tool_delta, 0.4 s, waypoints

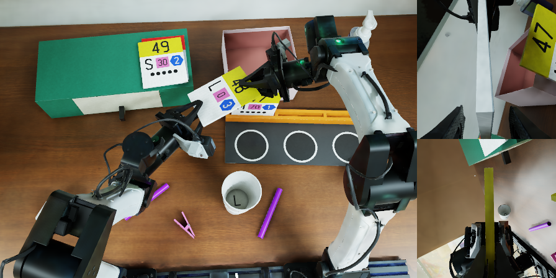R 88 680 389, -93 37 -2, 36 89 -29, 5. L -11 705 341, 67 0 74, 33 89 -30, 34. Camera 897, 1 93 36, 100 -1 0

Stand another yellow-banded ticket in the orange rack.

R501499500500500500495 L501501468500500500501
